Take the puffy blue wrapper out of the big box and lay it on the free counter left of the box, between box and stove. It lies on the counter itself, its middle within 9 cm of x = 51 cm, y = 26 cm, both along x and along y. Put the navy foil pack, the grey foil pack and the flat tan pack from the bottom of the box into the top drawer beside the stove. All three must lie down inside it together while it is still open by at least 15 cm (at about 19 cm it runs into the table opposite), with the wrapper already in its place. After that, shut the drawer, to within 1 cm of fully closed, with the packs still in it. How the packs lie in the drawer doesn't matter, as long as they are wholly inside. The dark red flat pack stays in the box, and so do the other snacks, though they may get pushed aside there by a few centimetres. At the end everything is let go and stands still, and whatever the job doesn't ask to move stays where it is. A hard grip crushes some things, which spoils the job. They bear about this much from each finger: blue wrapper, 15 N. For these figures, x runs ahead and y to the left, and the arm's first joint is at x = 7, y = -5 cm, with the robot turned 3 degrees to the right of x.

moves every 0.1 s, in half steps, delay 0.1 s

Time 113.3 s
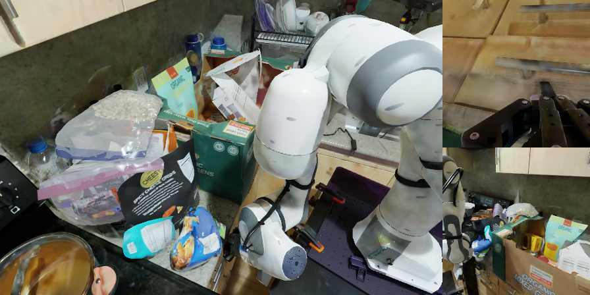C543 R499697351460573555443526422000e546536334

R473516516507500514500
R477512517504500507500
R484510517
R486508515
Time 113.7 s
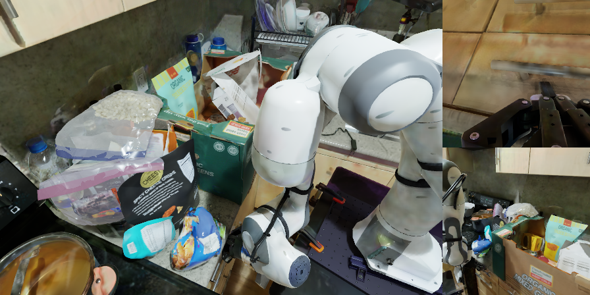C543 R497698351454568557441524423000e544539334

R488508516
R488508516
R488508516
R488508516
R488508516
R488508516
R488508516
R488508516
R488508516
R495506513
R500504510
R508502508501500494500
R516500504500498492500e505494530
R529494499495498480500e517480539
R542488496491498471500
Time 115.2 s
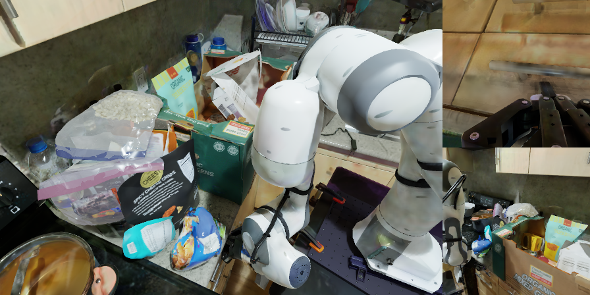C543 R497698350454568556441523423000e544538335

R566474492488498458500
R586460484483500451500
R600442477483500453514
R606430473483498459507
